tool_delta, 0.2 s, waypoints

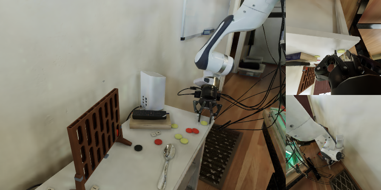R 298 494 765, -25 71 -66, 93 0 -36, 46. Camera 507, 0 42 91, 100 0 0

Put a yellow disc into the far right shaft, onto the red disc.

R499499502499500500501
